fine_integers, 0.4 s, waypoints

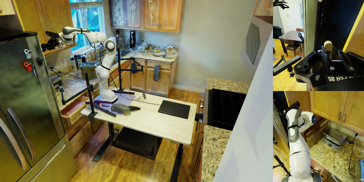R 288 450 676, -4 98 -21, 99 6 9, 24. Camera -1023 1468 1090, 32 -80 -50, -93 -38 0
28824,44995,67590,-12784,-14576,-11395,2427

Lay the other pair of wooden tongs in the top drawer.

25162,42915,51098,-12004,-18044,-9149,0
